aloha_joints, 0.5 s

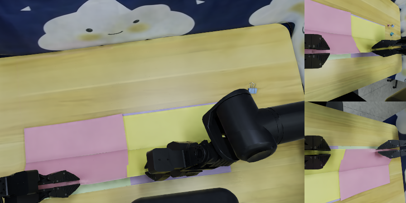R joints -58 -47 74 -146 -87 67 -14, 179 24 93, -8 53 -84, 100 0 -9, 9. L joints 58 44 40 -142 5 11 -78, 172 234 94, 2 -64 -77, -100 0 -2, 9. Camera 156 25 1018, 22 -3 -98, -13 -99 0
[1.007, 0.761, 0.690, -2.481, 0.096, 0.193, -1.369, 0.08, -1.009, -0.828, 1.288, -2.547, -1.512, 1.171, -0.248, 0.08]

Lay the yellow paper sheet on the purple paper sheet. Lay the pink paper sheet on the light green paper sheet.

[1.060, 0.726, 0.566, -2.369, -0.008, 0.033, -1.280, 0.00, -0.882, -0.844, 1.422, -2.568, -1.256, 1.116, -0.243, 0.00]
